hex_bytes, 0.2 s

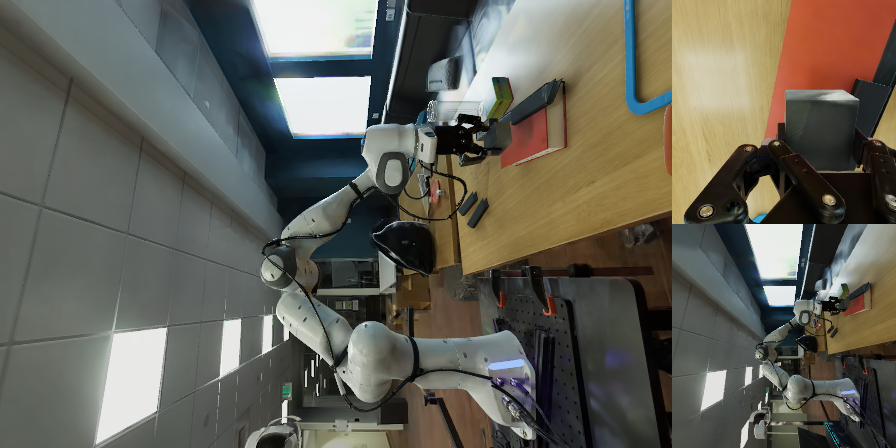R 770 383 -449, 1 100 1, -5 1 -100, 58. Camera 516, 96 -4 -28, 4 100 0

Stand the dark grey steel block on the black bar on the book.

7998EE8397F77F191BC9A
